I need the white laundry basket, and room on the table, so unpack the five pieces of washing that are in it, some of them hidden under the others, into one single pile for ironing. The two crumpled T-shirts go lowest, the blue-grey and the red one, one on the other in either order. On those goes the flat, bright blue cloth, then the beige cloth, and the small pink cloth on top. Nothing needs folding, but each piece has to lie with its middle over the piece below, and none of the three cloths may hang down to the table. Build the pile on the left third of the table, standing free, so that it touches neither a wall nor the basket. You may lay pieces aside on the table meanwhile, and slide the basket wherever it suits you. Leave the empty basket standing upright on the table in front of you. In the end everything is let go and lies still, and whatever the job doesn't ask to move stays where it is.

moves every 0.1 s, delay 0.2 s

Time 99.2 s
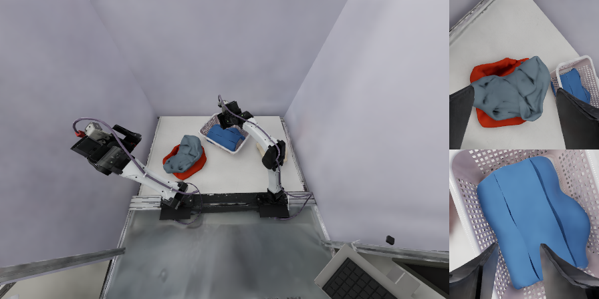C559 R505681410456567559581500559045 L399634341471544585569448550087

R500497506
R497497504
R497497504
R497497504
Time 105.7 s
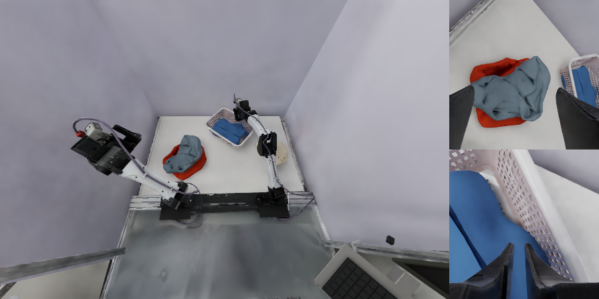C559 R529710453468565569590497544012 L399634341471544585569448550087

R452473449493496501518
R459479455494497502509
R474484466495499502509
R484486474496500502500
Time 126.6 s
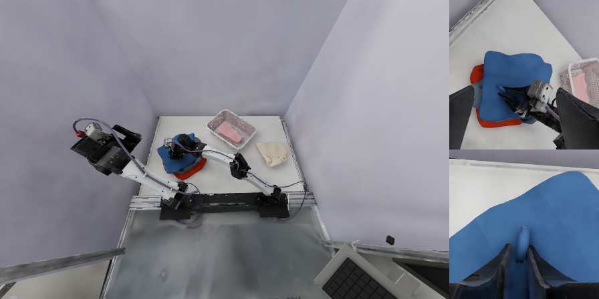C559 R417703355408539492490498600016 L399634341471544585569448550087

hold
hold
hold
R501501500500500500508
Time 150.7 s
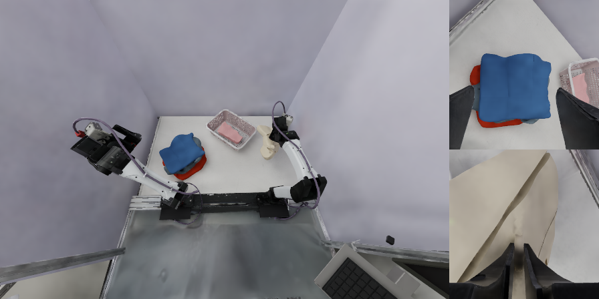C559 R588678384534566567590499456010 L399634341471544585569448550087

hold
hold
hold
hold
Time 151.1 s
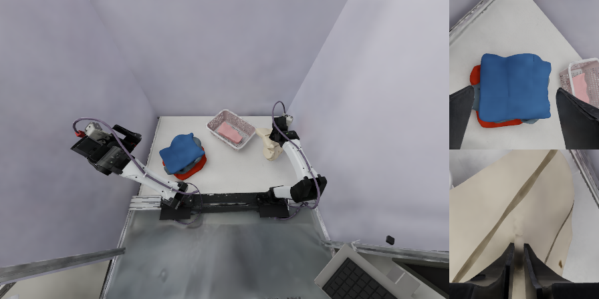C559 R588678384534566567590499456010 L399634341471544585569448550087

hold
hold
hold
hold
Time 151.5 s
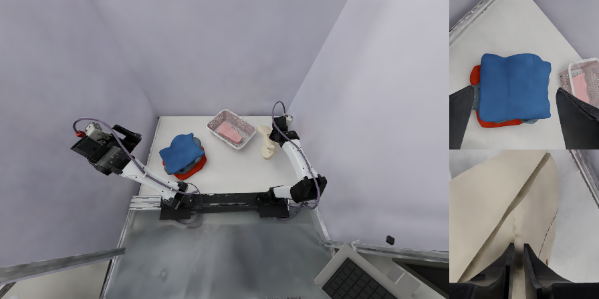C559 R588678384534566567590499456010 L399634341471544585569448550087

hold
hold
hold
hold
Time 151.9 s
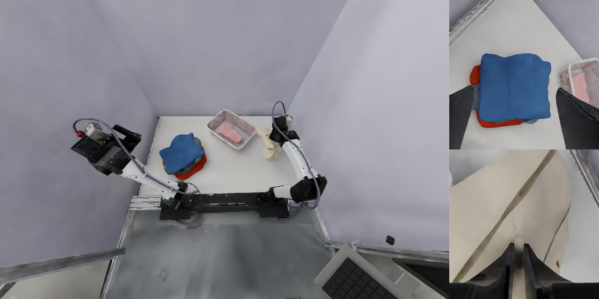C559 R587678384534566567590499456010 L399634341471544585569448550087

hold
hold
hold
hold
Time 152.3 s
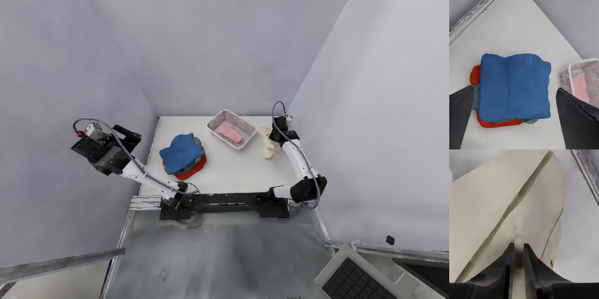C559 R587679384533566567590499456010 L399634341471544585569448550087

hold
hold
hold
hold
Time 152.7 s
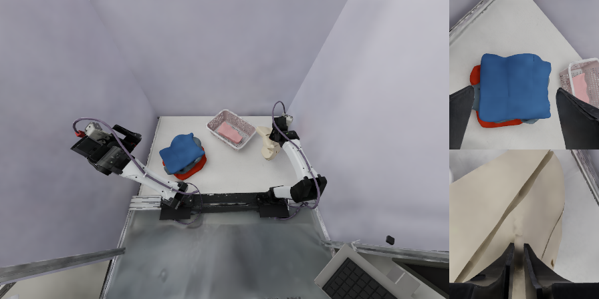C559 R587679384533566567590499456010 L399634341471544585569448550087

hold
hold
hold
hold
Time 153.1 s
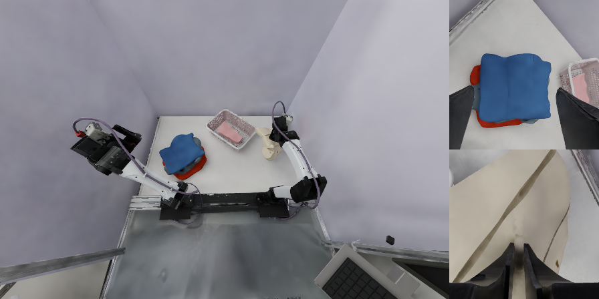C559 R587679384533566567590499456010 L399634341471544585569448550087

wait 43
R494494498500497500492
R488487497501494500492
R477474494502488501492
R466460493504482501492
R455449493506477502492
R450447491507474503492
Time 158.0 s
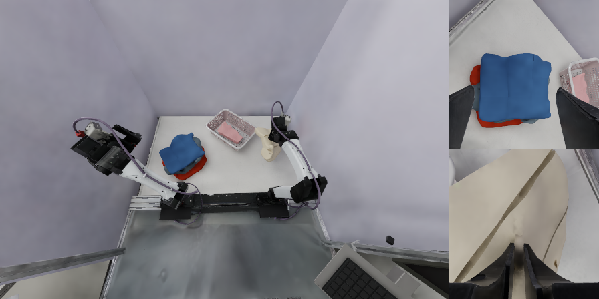C559 R584677383530567568592498460010 L399634341471544585569448550087

R442454489507471503492
R437461489506470503492
R430471492505469503492
R425477496506468503492
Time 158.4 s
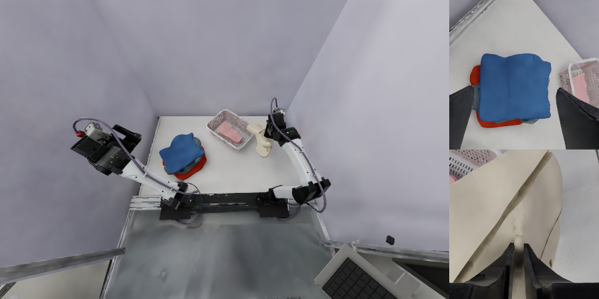C559 R569664381512563577599502483010 L399634341471544585569448550087

R422485501506469503492
R418490505506469503492
R415487508507468504492
R414481509509468506492
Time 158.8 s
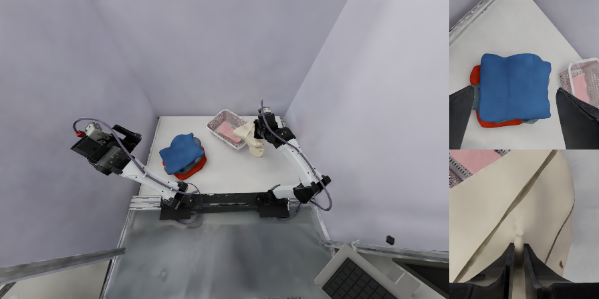C559 R548661378488562577599502513010 L399634341471544585569448550087

R413477509511468508492
R412475507511468509492
R411475506511467509492
R411475506511467509492
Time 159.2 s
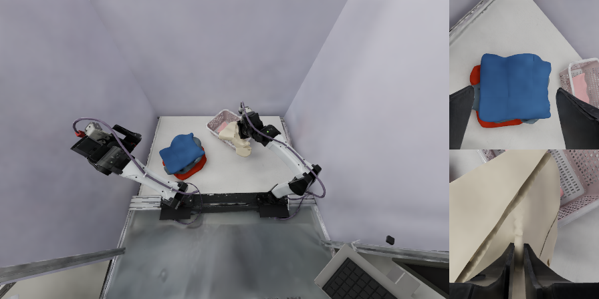C559 R525663379466562571591503541010 L399634341471544585569448550087

R411475505511466509492
R411474503511466509492
R410474501511466509492
R410475499510466509492
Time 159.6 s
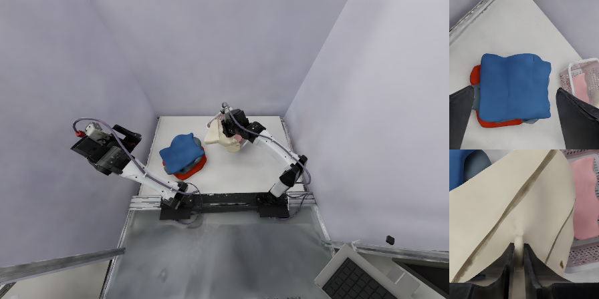C559 R501663381446558561576503565010 L399634341471544585569448550087

R415480496509468509492
R422485494508470509492
R434494492507476508492
R441498491506481507492
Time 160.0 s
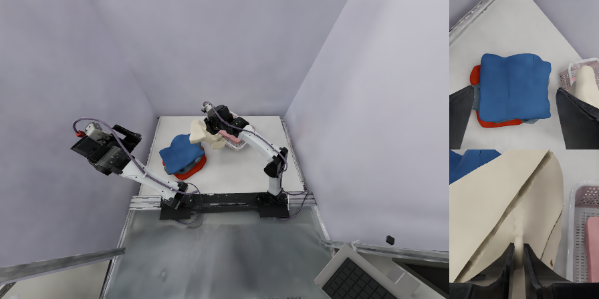C559 R476663383429553546556502583010 L399634341471544585569448550087

R445501489505485507492
R445500488505487508492
R450499483505489509492
R454497480505491509492
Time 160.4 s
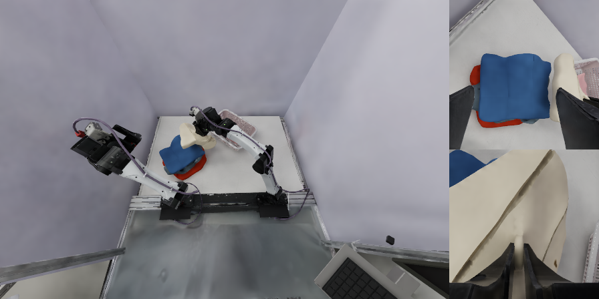C559 R460670382423552536543501590010 L399634341471544585569448550087

R458493476505493509492
R460493475504495509492
R462498475504497508492
R464502476502498507492
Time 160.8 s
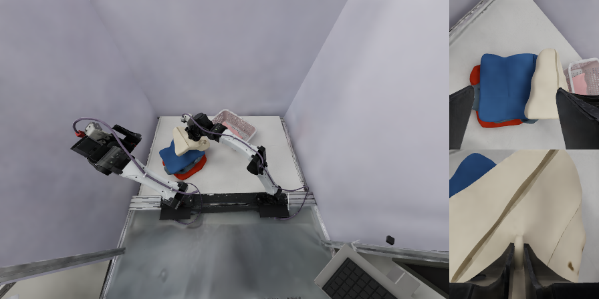C559 R449675376420551531537501593010 L399634341471544585569448550087

R467507479501499506492
R469511481501500505492
R472515483500500505492
R473516484500500505492
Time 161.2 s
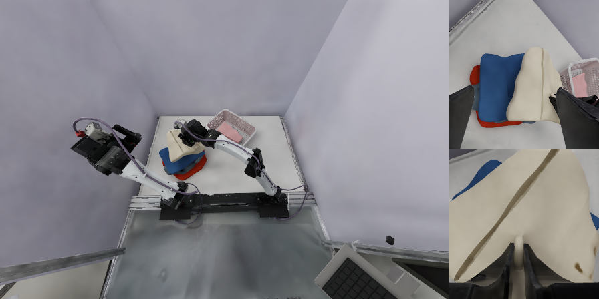C559 R442677369419550530535499594010 L399634341471544585569448550087

R476516486499500504492
R478515489499500503492
R481514491499500502492
R483513493498500501492
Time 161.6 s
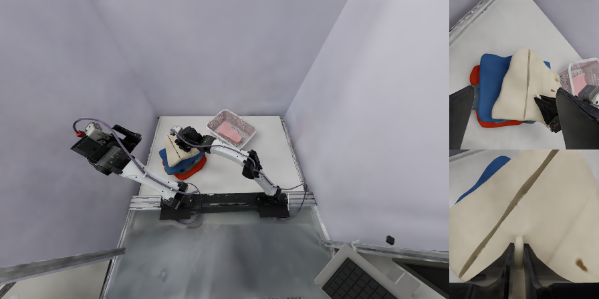C559 R436686364420551531535499594010 L399634341471544585569448550087

R485509494499500501492
R486507495499500501492
R489508494498500500492
R490511493497499499492
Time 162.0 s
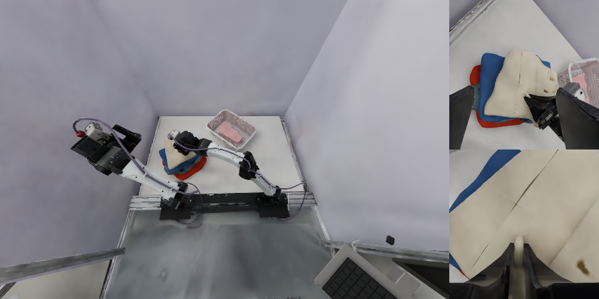C559 R433692362421554530535499594010 L399634341471544585569448550087

R492509492497499499492
R494505492
R495501492
R495501493
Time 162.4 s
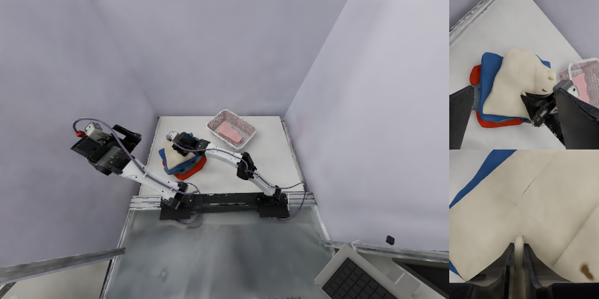C559 R431695362422555530536499593010 L399634341471544585569448550087

R496501493
R495501493
R496501493
R496501494
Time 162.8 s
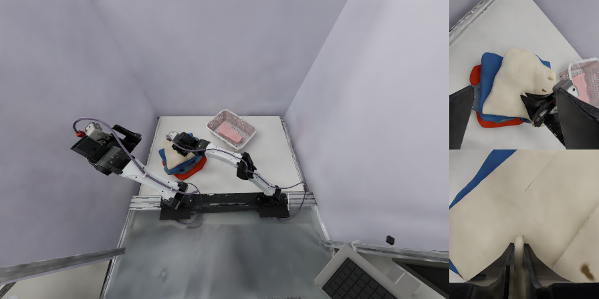C559 R431695362423556530536499593010 L399634341471544585569448550087

R497501495
R498501496
R499501497
hold
